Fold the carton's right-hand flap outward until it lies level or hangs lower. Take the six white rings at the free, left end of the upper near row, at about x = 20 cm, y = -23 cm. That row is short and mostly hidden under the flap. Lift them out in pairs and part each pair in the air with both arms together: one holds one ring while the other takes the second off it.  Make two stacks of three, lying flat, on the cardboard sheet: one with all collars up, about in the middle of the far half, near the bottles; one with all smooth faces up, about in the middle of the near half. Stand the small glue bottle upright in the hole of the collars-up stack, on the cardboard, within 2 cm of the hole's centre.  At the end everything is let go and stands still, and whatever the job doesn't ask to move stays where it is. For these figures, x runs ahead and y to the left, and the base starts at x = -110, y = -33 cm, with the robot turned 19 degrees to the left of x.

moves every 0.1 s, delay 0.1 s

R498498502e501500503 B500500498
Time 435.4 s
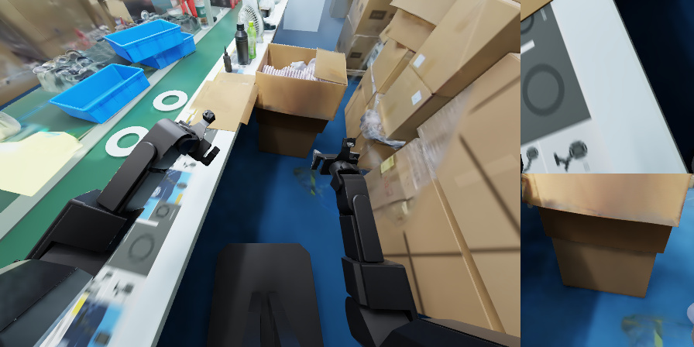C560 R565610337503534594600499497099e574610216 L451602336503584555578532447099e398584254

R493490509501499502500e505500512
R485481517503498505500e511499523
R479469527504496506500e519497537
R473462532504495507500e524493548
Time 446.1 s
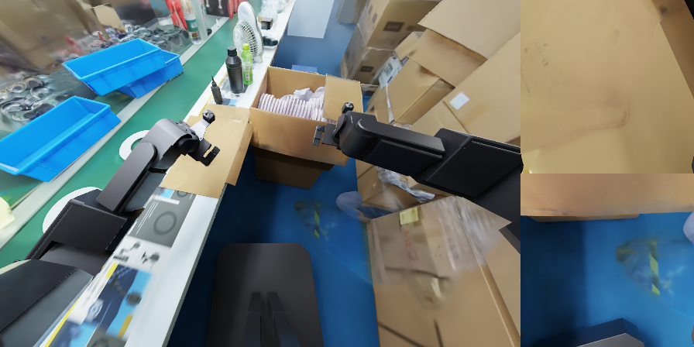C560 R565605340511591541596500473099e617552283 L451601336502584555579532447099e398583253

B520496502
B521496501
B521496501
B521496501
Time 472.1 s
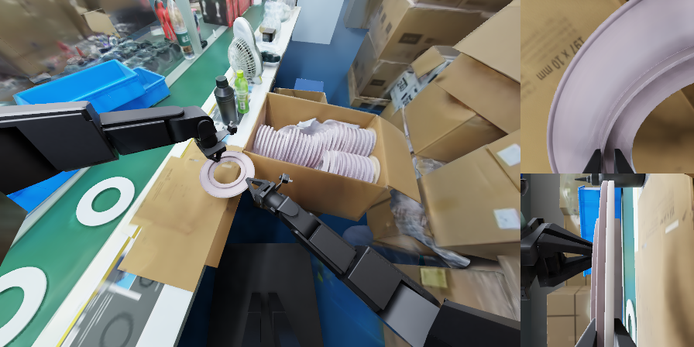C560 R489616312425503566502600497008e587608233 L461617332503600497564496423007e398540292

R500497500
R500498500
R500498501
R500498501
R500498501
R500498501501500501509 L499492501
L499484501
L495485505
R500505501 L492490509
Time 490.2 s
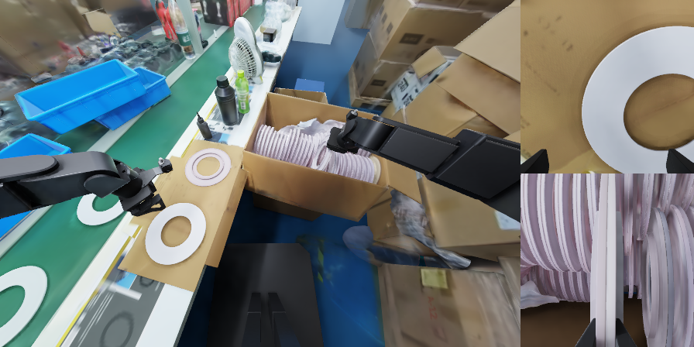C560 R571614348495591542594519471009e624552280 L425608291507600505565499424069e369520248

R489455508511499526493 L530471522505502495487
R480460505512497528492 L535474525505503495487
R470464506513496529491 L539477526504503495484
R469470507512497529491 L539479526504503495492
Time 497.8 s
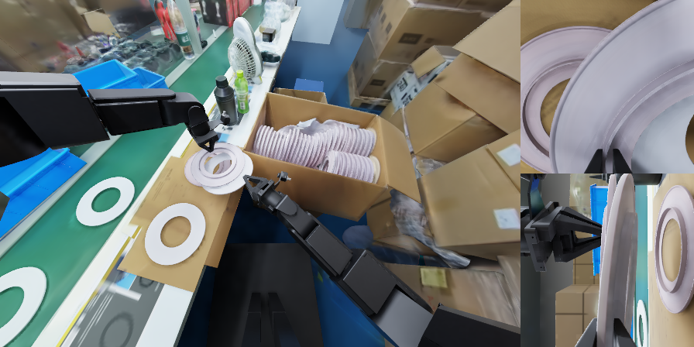C560 R487612312424499565498600500008e583609230 L451613342503600496562495422006e400530296

R516509491 L469502519503498502495
R528509480 L473506516503499502495
R538508473 L474510515502497501495
R539511475 L481524510
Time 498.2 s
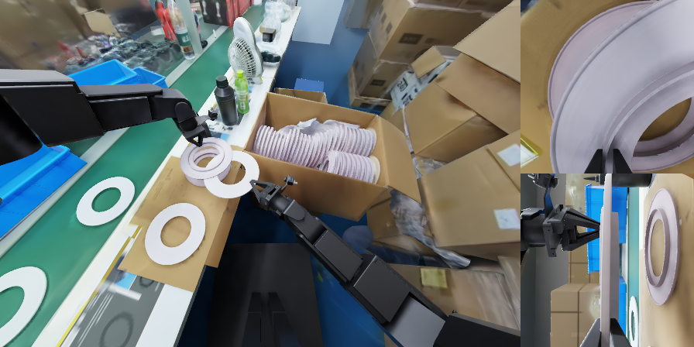C560 R495615308424500565500600500004e589607226 L440615350500600500563499423006e399529295

R535513481 L487537507
R522510489 L496543500
R515510493 L503538499
R508508496 L505522501
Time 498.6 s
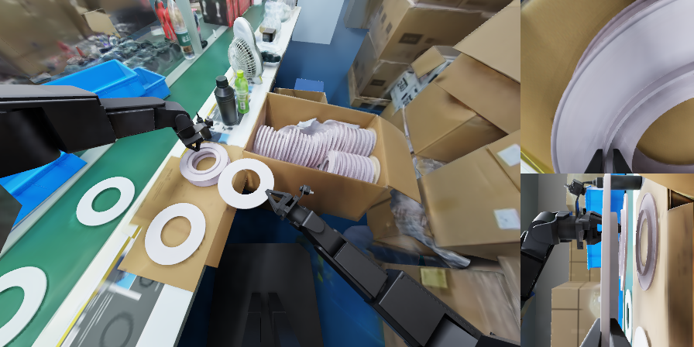C560 R506617301424500565500600501004e599603219 L434628352499600500565500424006e402535297

R505508498 L503513501
R503507498 L503506501
R503507498 L504503500
R503507498 L506501500
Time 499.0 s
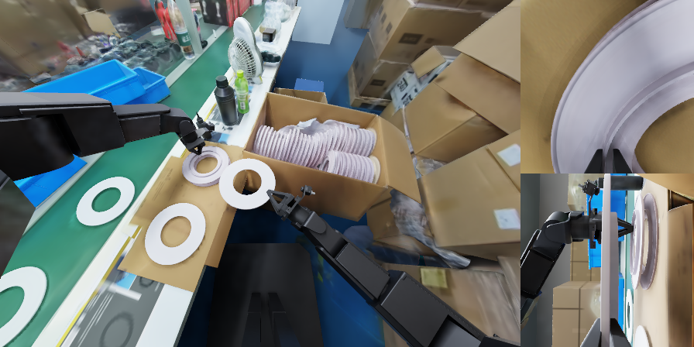C560 R507617301424499565500600501004e599602219 L433632352499600500566501425006e404538298

R503507498 L507501500
R503506498 L507501500
R502504499 L507501500
R501502500 L505501499
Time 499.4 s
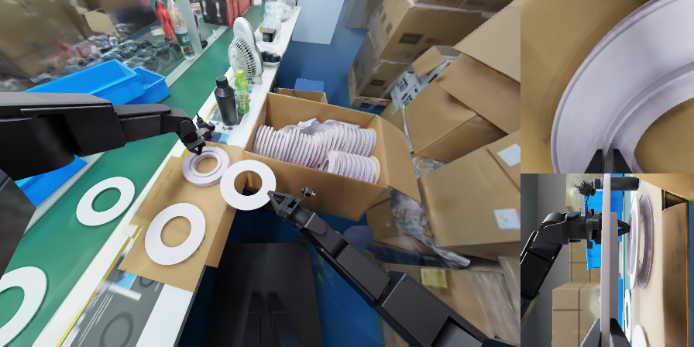C560 R508618301424500565500600499004e599602218 L434633352499600500566501424006e404538298

L503501499
L502500499
L502500500
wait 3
L501500500500501500516
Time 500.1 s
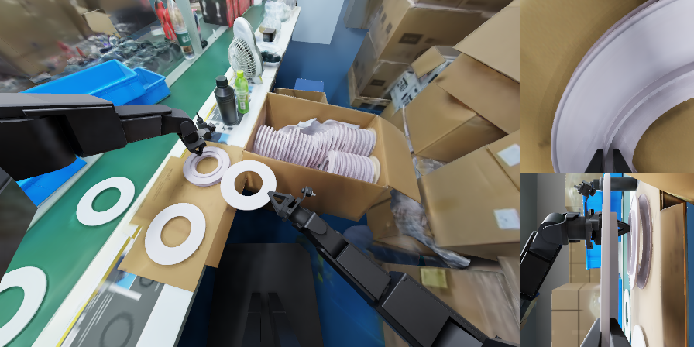C560 R508619301424501566500600499004e600602218 L434633352499600500565500424006e404538298

L501500500500501500516
L501500500500500500513
hold
hold
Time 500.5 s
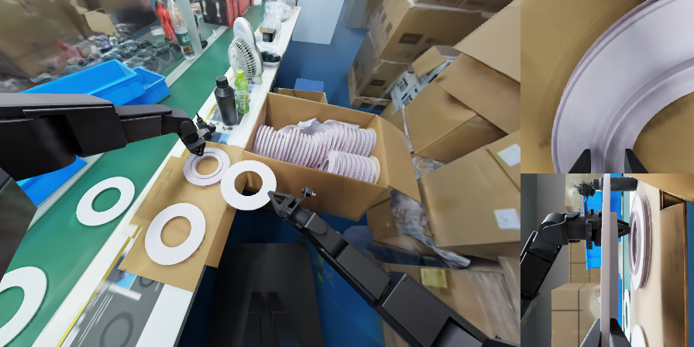C560 R508619301424501566500600499004e600602218 L434633352499600500565500424020e404538298

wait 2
L501495500
L501489500
L504476498501500500509
L506462498501499500509
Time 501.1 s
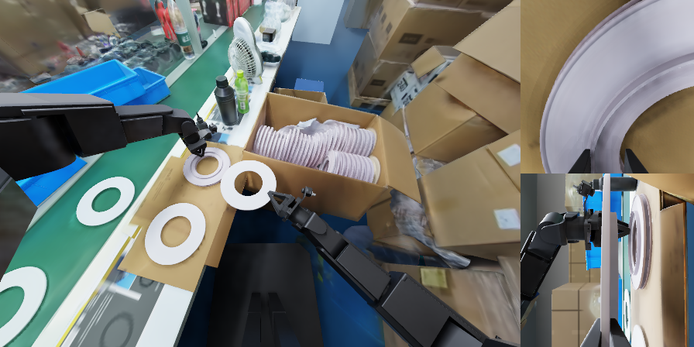C560 R508619301424501566500600499004e600602218 L436632351499600498564500423021e404537298

L517458489501500499521
L526462481502500499517
L543471468500502498524
L550474464500502498517
